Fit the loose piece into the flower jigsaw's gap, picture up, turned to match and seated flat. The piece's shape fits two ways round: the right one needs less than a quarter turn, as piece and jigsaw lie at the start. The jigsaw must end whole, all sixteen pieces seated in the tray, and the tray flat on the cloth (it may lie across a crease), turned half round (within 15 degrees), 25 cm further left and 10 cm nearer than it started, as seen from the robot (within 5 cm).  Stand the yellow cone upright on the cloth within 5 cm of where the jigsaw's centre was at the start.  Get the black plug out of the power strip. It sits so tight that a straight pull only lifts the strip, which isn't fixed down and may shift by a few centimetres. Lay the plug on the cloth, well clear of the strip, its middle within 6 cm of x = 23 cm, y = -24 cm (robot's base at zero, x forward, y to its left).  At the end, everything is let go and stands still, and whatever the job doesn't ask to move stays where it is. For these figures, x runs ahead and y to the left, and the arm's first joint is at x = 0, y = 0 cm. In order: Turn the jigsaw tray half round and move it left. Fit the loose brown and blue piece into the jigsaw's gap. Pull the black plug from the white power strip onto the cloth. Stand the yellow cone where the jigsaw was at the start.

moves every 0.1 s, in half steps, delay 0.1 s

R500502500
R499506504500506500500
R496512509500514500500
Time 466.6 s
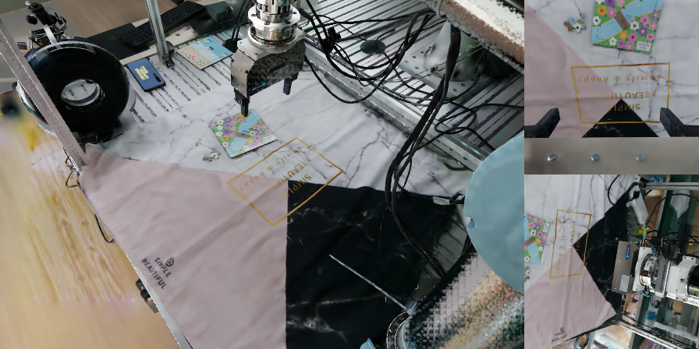C554 R503620387498600498421497439111

R494522516500524500500
R493532520500534500500
R490540527500542500500
R489550532500550500500
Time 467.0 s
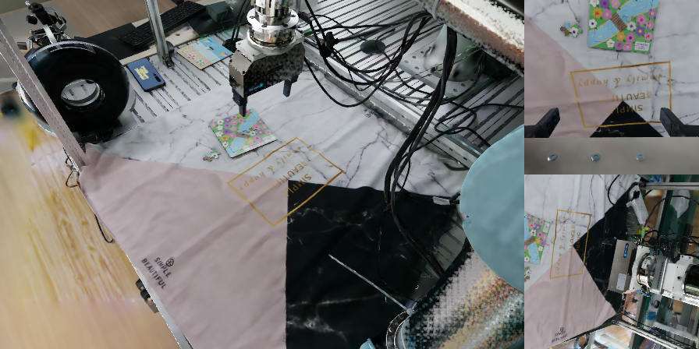C554 R502623388498600499415497448111

R488558536500558500500
R487564540500566500500
R486572543502574500500
R486576545502578500500
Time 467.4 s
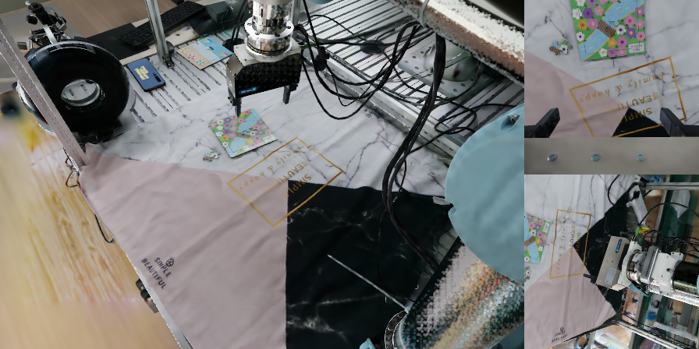C554 R500630393498600499405497470111

R486582545502584500500
R488586544500586500500
R488588544500588500500
R490590544500590500500
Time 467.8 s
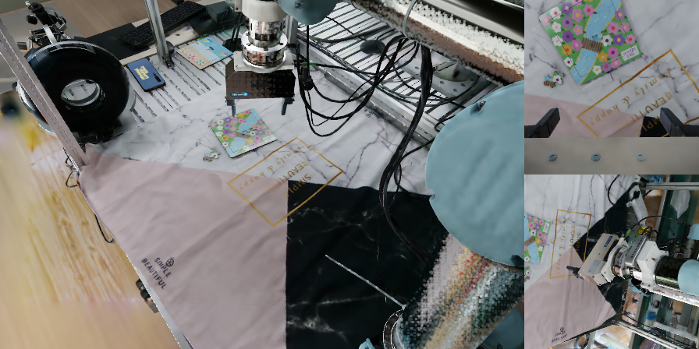C554 R499640398498600501400498505111

R492590541500590500500
R493590539500590500500
R495588536500588500500
R496586534500584500500
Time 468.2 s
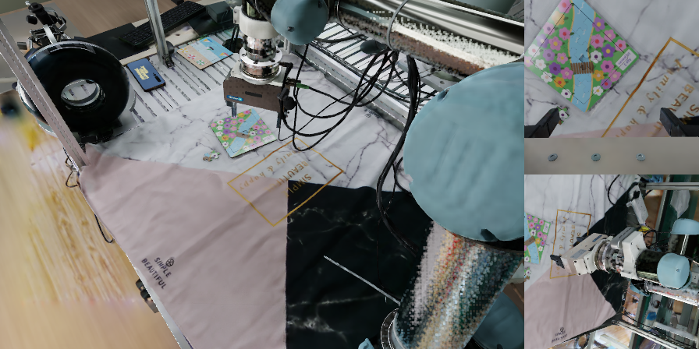C554 R498650403498600501409498541111

R495582530502580500500
R497578528502576500500
R498572523502570500500
R499566521500564500500
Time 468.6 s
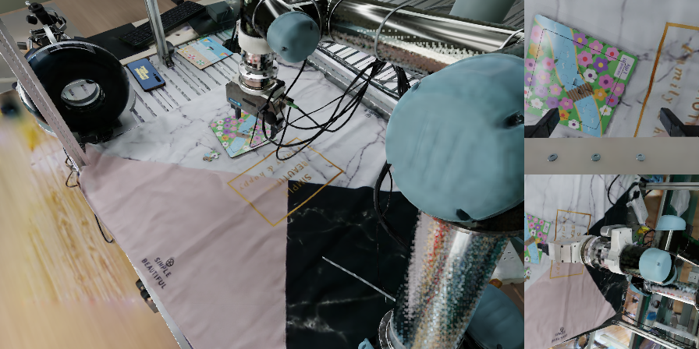C554 R497660406499600502427498569111

R498558517500556500500
R499550515500548502500
R501540512500538502500
R500530508500528500500
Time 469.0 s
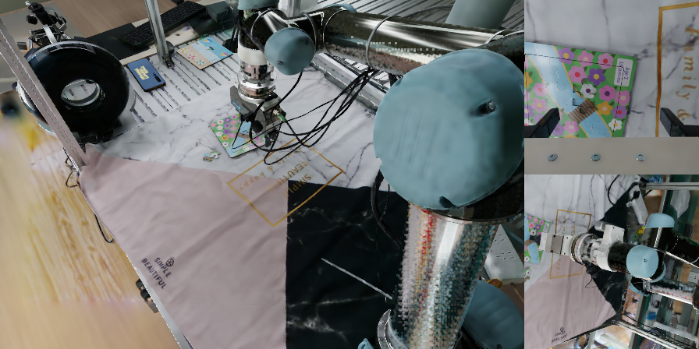C554 R497666408499600503445497583111

R500520506500518500500
R501512504500510500500
R500506502
R500504502
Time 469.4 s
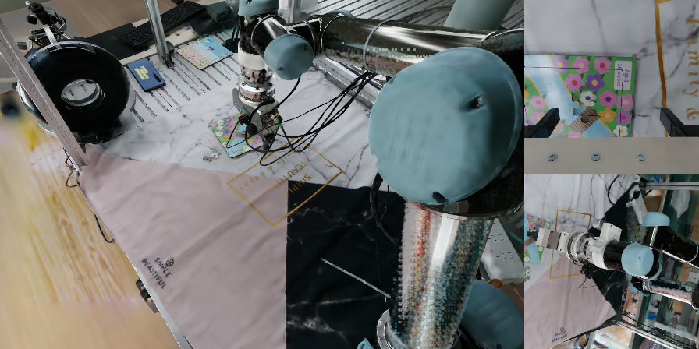C554 R497669409499600503451497587111

hold
hold
hold
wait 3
R500502500500500500460
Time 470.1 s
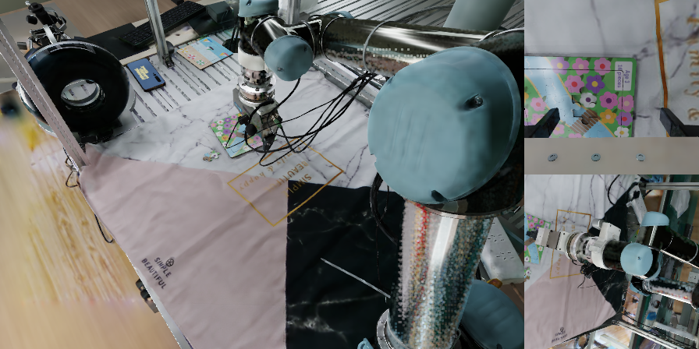C554 R497669409499600503451497587111

R500506500500500500460
R500506500500500500461
R501508498500500500481
R501508498500500500492
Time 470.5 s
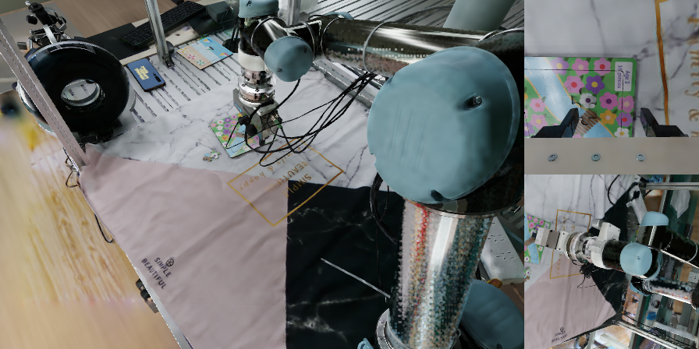C554 R497670409499600503451497587061

R500508498
R500508500
R500508500
R500508500
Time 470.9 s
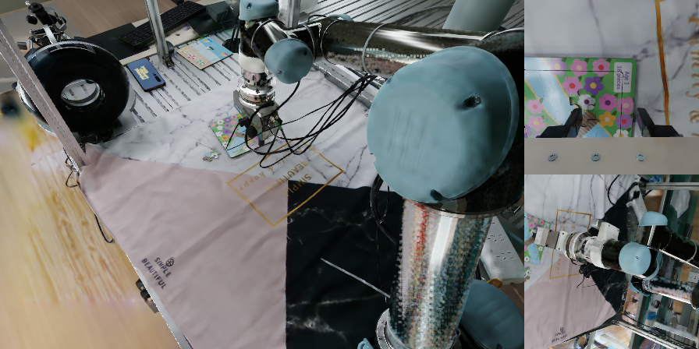C554 R497671409499600503451497587060

R500506500
R500506500
R500506500
R500508500
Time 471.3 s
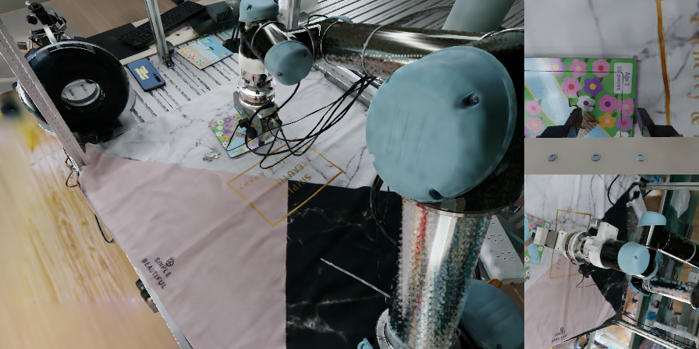C554 R497671409499600503451497587060

R500508500
R500508500
R500508500
R500508500
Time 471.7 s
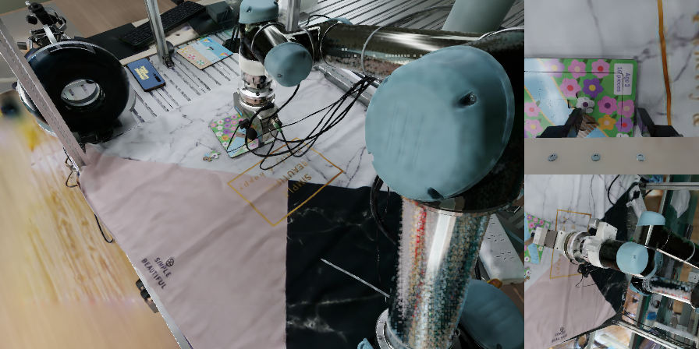C554 R497672409499600503452497587060

R500506500
R500504500
hold
hold
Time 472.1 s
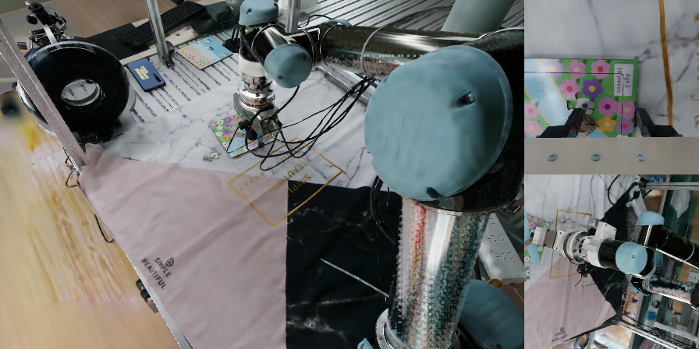C554 R497673409499600503452497587060

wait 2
R500502498500500500494
R500502498500500500494
R501502498500500500489
R501502496500500500489
R501502496500500500489
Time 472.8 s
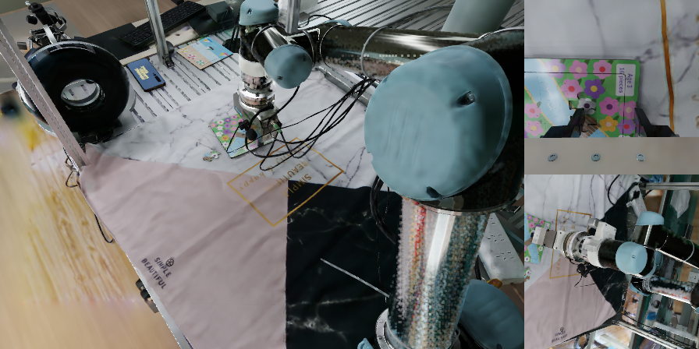C554 R497673409499600503452496587054

R501502496500500500494
R501496496500500500489
R501496496500500500494
R501496496498500500494
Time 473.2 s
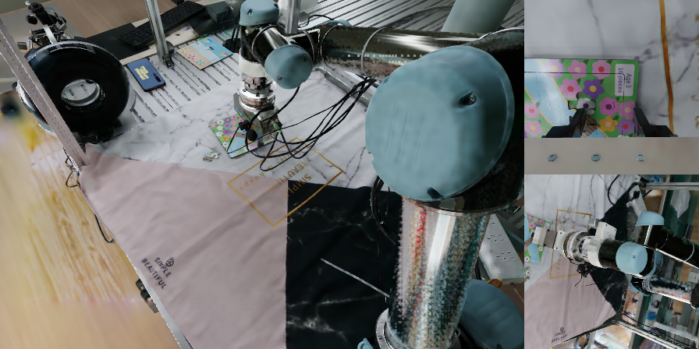C554 R497673409499600504452496587052

R501466496498500500494
R501436498498500500504
R500438498
R499446502
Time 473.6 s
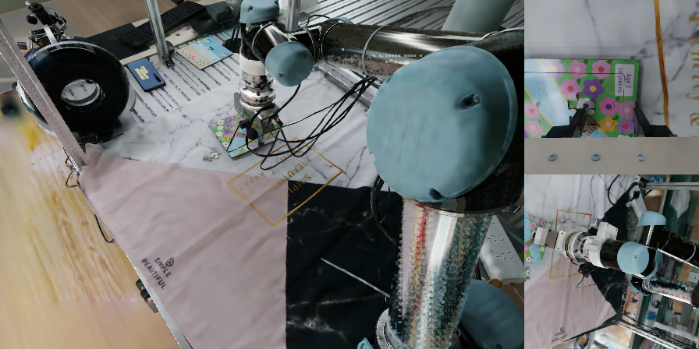C554 R497670408499600502452497587052

R498464500
R498478500
R498484500
R498490500
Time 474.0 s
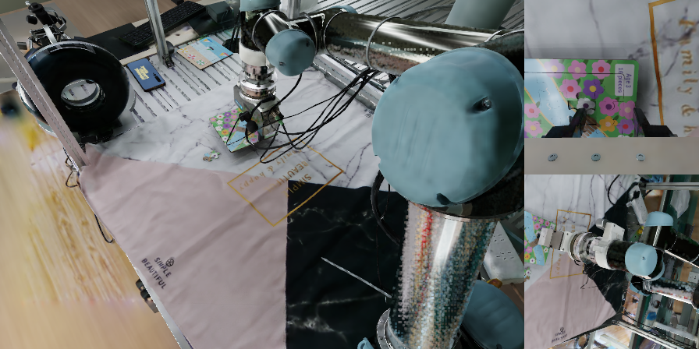C554 R497666408499600502452497587052

R498494500
hold
hold
hold
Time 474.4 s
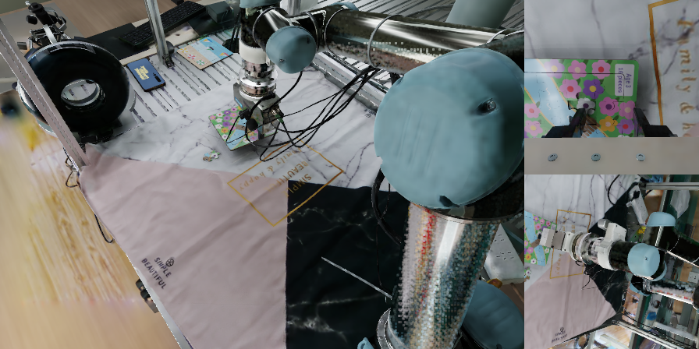C554 R497665408499600503452497587052

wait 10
R498502499500496498500
R493500498500488498500
R488500495500480498500
R482498492500472500500
R475498490500464500500
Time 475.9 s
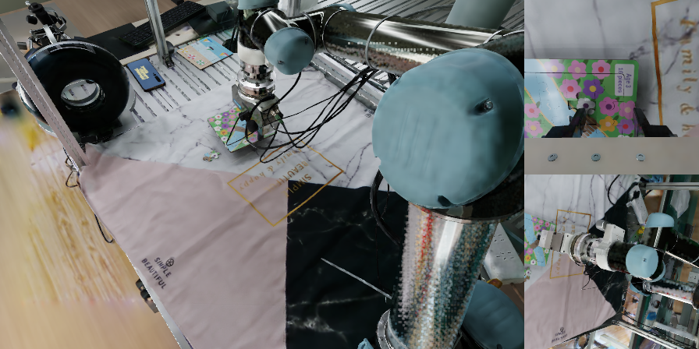C554 R496665408499600502447498585052

R468500487500456500500
R463500484500446500500
R458500481500440500500
R453500479500432500500
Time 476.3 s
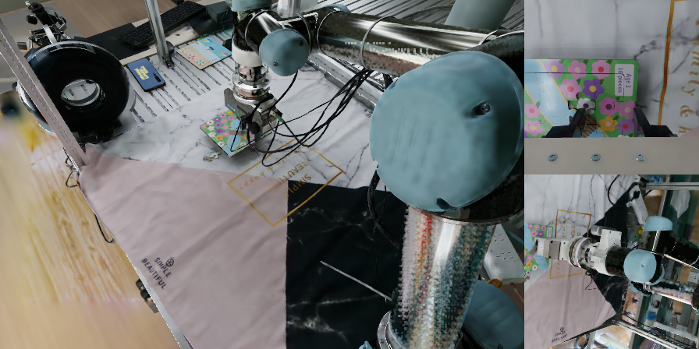C554 R492666406499600502432498573052

R451500477500426498500
R446500474500420498500
R443500471500414498500
R440500467500410498500
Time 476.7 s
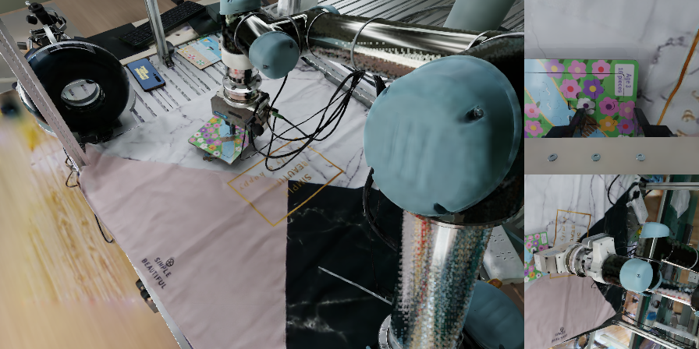C554 R486666403499600501412498548052

R438502466500406500500
R437502462500402500500
R435502461500398500500
R434502457500396500500
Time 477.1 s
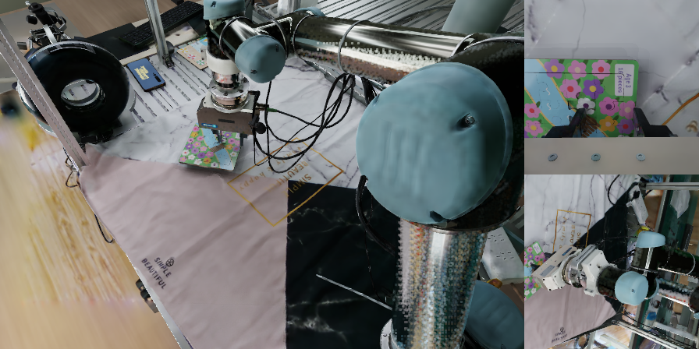C554 R479667399499600501401499510052

R433502455500394500500
R433502453498392499500
R433504453498390499500
R434504450498390499500
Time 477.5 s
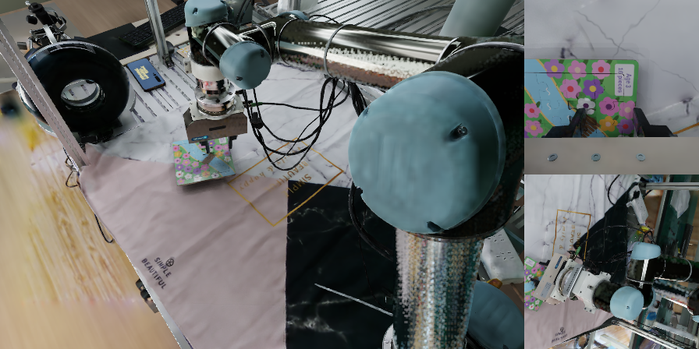C554 R471667393499600500406499466052

R436504450498390500500
R436504450498392500500
R438502449498392500500
R440502449498394500500
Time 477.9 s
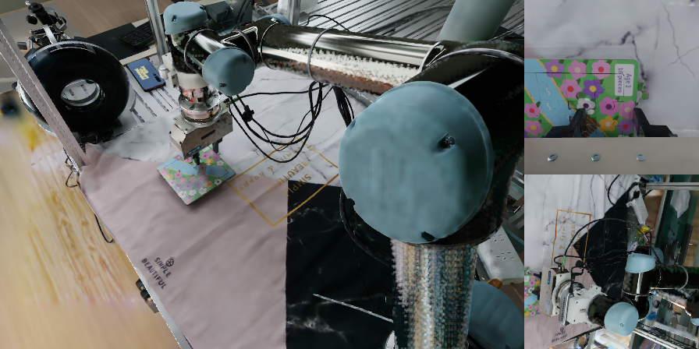C554 R463668387499600498431498428052

R442502448498396500500
R444502450498400500500
R446502449498404500500
R449502451498408500500
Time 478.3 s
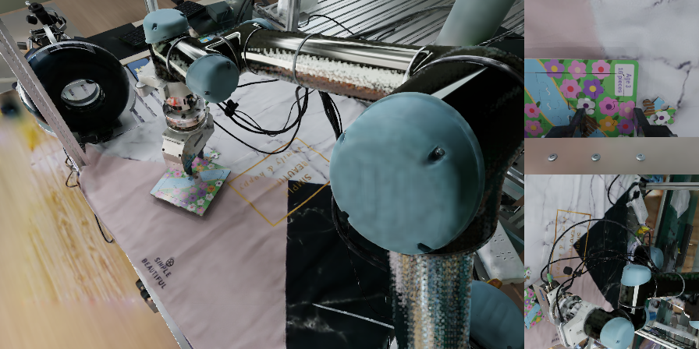C554 R457669381500600497467497406052

R452502454498412500500
R456502455498416500500
R459502459498422500500
R464502462498428500500
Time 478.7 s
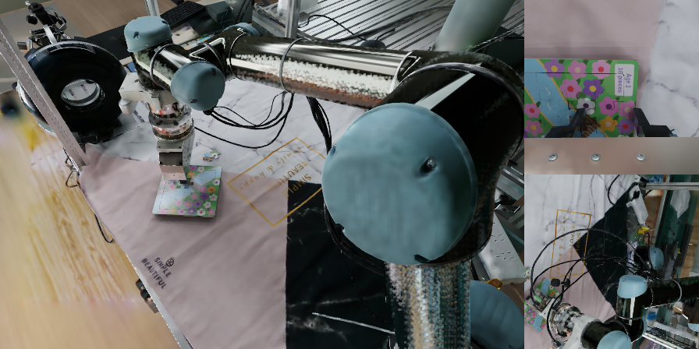C554 R451669375501600497503497400052

R467502465498434500500
R470502468498442500500
R473502474498450500500
R478500477500458500500
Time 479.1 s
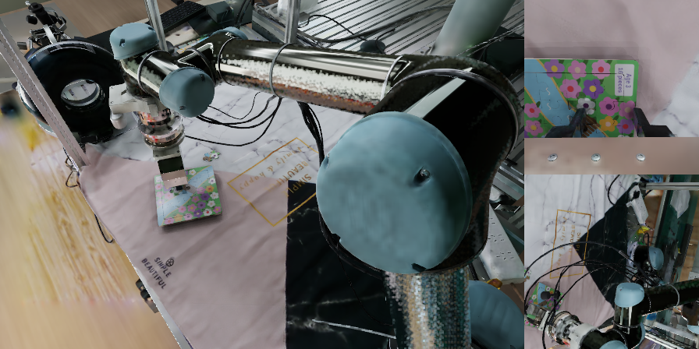C554 R447670371502600496530496405052

R483500482500466500500
R486498487500476500500
R492498494500484500500
R495498497500492500500
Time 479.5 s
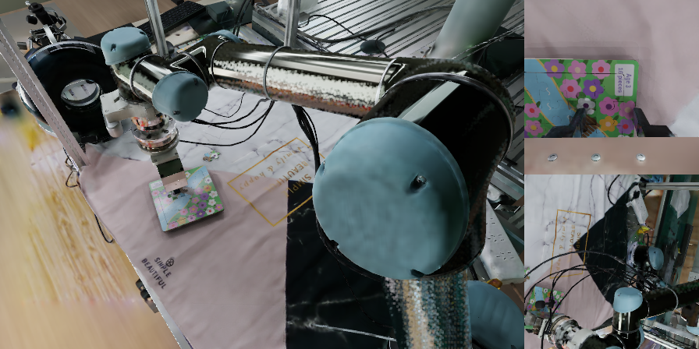C554 R445670369503600496541495409052

hold
hold
hold
hold
